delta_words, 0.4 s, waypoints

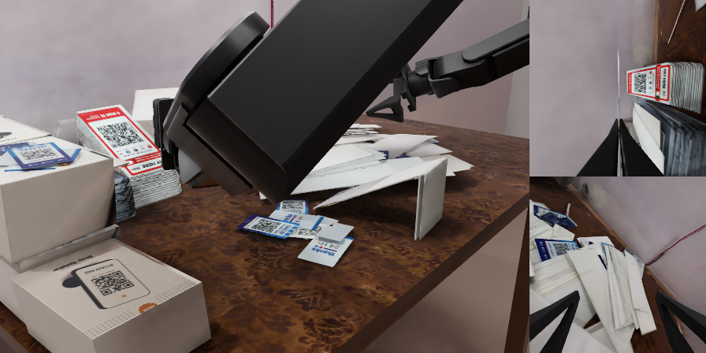R 242 228 1196, -85 35 40, 14 -57 81, 99. L -156 187 809, -44 -2 90, -2 100 2, 1. Camera 358, 0 33 94, 100 1 0

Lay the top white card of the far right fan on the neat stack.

R right 20 down 6 away 68 tipnear 20 cw 16 tipright 4 open 1 L left 55 down 6 near 42 tipaway 1 ccw 25 close 1
